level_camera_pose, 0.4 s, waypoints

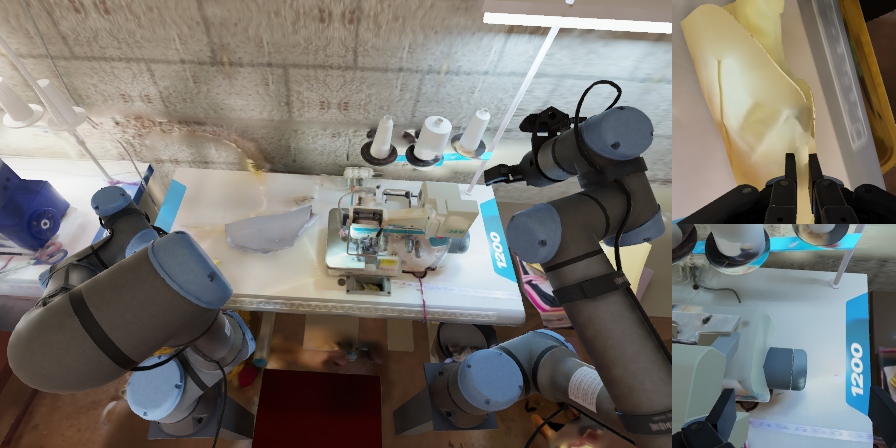R 402 591 528, -1 88 48, 100 -1 4, 87. L -481 934 483, 0 100 0, -35 0 -94, 9. Camera 1018, 2 82 57, 100 -3 0
R601648382499588548600499504087 L380733371500600500465500406009

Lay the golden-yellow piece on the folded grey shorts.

L383722379500600500466500406000
